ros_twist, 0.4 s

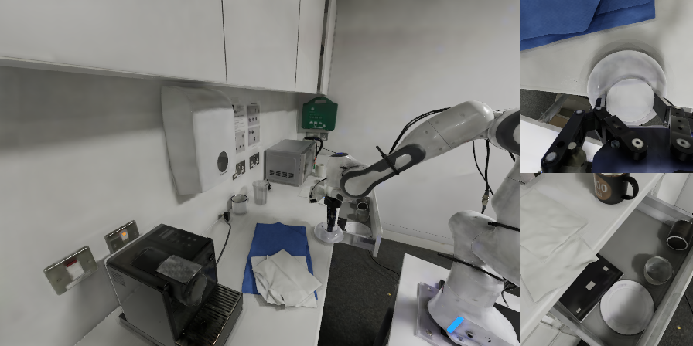R 465 10 57, 0 0 -100, 38 -92 0, 67. Camera 228 782 606, 60 -71 -36, -76 -65 0

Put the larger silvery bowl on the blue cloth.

twist: {linear: {x: 0.003, y: 0.003, z: -0.029}, angular: {x: 0.00, y: 0.00, z: 0.00}}
gripper: {position: 0.028}
